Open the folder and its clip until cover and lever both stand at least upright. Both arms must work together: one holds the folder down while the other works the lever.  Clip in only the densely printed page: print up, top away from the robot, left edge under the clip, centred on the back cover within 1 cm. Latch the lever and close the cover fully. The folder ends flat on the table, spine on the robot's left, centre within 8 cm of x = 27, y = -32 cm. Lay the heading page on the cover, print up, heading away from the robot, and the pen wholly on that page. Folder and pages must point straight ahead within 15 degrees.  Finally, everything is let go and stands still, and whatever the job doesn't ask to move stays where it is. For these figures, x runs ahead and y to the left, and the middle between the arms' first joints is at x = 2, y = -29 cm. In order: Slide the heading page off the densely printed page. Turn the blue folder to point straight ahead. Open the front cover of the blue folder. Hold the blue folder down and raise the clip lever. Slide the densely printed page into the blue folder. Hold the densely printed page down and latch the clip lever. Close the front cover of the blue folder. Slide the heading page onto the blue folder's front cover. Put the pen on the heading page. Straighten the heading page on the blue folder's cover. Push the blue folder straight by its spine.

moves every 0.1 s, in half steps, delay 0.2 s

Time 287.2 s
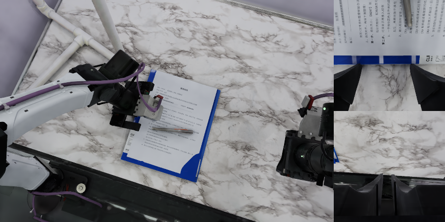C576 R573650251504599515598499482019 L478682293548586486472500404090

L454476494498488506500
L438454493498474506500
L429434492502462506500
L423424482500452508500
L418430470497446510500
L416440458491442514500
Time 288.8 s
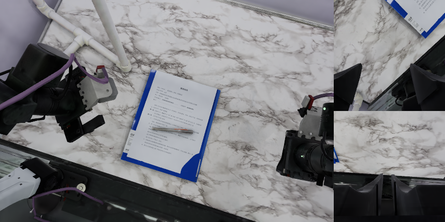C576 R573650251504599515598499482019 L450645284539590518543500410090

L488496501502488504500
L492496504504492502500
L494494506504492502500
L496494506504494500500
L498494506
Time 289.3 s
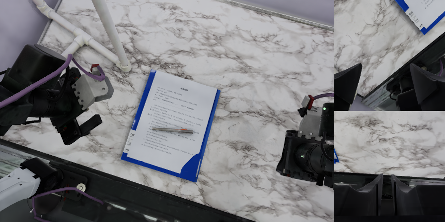C576 R573650251504599515598499482019 L448646283535592518547498412090

L498496504
hold
hold
hold
hold
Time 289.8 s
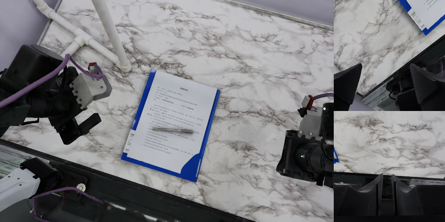C576 R573650251504599515598499482019 L447645283535592520550500413090

hold
hold
hold
hold
hold
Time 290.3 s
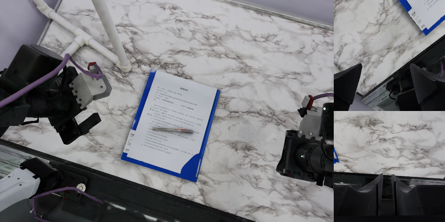C576 R573650251504599515598499482019 L447645283535592520550500413090

hold
hold
hold
hold
hold
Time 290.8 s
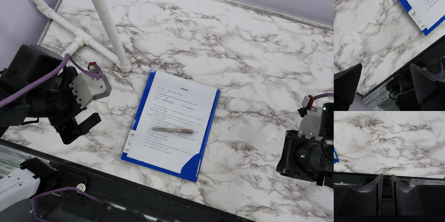C576 R573650251504599515598499482019 L447645284535592520550500413090

hold
hold
hold
hold
hold
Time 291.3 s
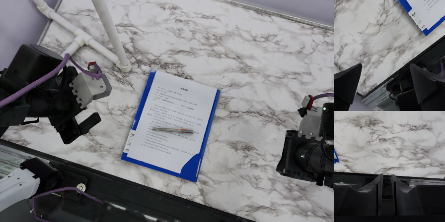C576 R573650251504599515598499482019 L447645284535592520550500413090

done
